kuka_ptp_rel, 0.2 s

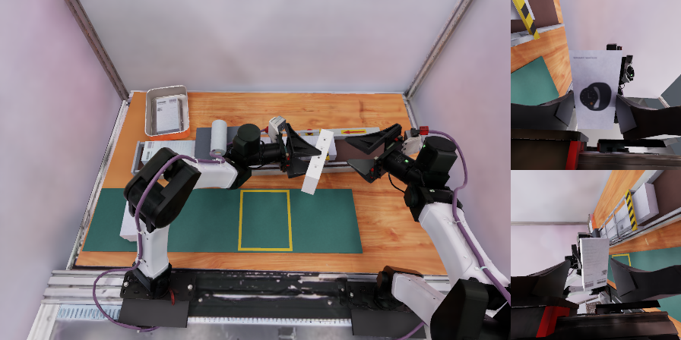R joints -7 62 37 6 -43 67, 322 -203 230, 76 60 -26, -11 -27 -96, 85. L joints -38 113 60 51 42 -90, 311 -107 198, 18 -98 -3, 4 -3 100, 79. Camera -111 20 855, 50 4 -86, 5 -100 -2

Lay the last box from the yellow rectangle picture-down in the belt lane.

R: PTP_REL {A1 0.04, A2 -0.11, A3 -0.17, A4 0.19, A5 0.21, A6 0.16}
R: GRIP(85.5)
L: PTP_REL {A1 -0.05, A2 0.00, A3 -0.08, A4 0.06, A5 -0.05, A6 -0.06}
L: GRIP(67.2)
